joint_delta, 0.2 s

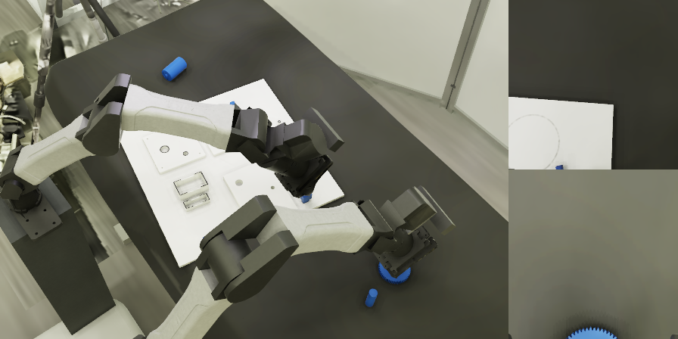R joints -11 123 89 -21 1 0, 496 -349 28, 57 -12 -81, -20 -98 1, 29. L joints -44 141 130 -43 -21 -28, 454 -122 70, 64 -11 -76, -15 -99 1, 27. Camera -62 -598 1098, 37 45 -81, 78 -63 0

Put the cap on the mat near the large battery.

R500500500500500500471 L508536521502513509501
